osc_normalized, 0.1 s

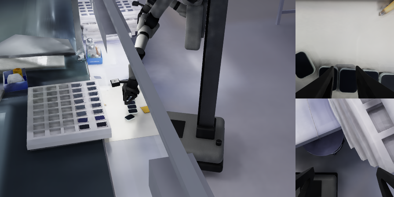R 433 -307 145, 50 -1 -86, 0 -100 2, 89. L 308 608 58, 32 15 -94, 44 -90 0, 31. Base. Camera -115 2150 1079, 17 -83 -53, -98 -20 0

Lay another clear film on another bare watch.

[0.000, 0.000, 0.000, 0.000, 0.000, 0.000, -0.98, -0.061, 0.040, -0.008, 0.003, 0.017, -0.011, 0.37, 0.000, 0.000, 0.000]
